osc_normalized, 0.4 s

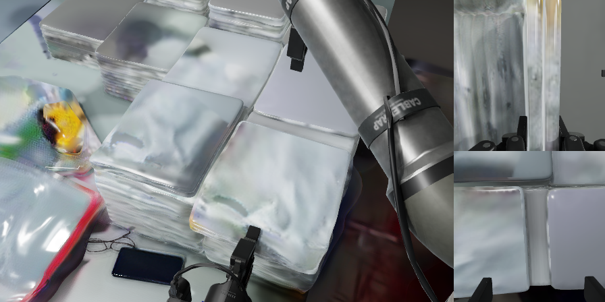R 273 -689 438, 0 0 -100, -4 -100 0, 87. L 265 -413 229, 2 -100 0, 0 0 100, 28. Camera 151 0 971, 24 -60 -76, -93 -37 0

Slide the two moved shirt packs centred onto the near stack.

[0.000, 0.000, 0.000, 0.000, 0.000, 0.000, -1.00, 0.001, 0.085, 0.001, 0.001, 0.001, -0.004, 0.00]
